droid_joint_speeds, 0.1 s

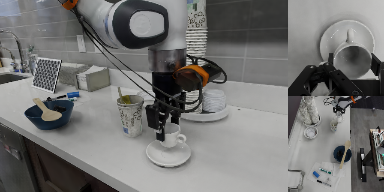R joints -49 23 17 -108 -10 129 -111, 526 -344 76, 0 0 -100, -100 8 0, 63. Camera 133 -573 341, 75 58 -33, 59 -80 -6

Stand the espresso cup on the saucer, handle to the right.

[0.00, 0.12, 0.00, 0.03, -0.05, 0.09, 0.02, 0.75]
